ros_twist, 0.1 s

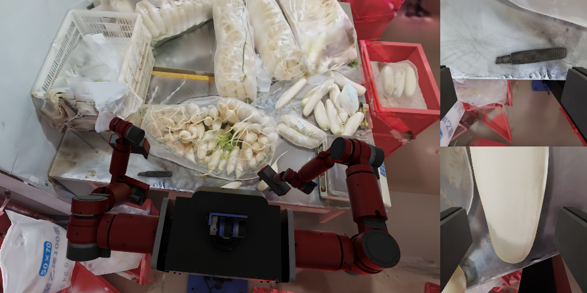R 353 -199 56, 19 15 -97, -62 -74 -24, 61. L 386 429 204, 3 0 -100, -3 -100 0, 78. Camera -104 13 1317, 45 3 -89, 9 -100 1

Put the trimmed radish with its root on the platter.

right_twist: {linear: {x: -0.001, y: 0.008, z: -0.029}, angular: {x: 0.00, y: 0.00, z: 0.00}}
right_gripper: {position: 0.059}
left_twist: {linear: {x: 0.000, y: 0.000, z: 0.000}, angular: {x: 0.00, y: 0.00, z: 0.00}}
left_gripper: {position: 0.078}
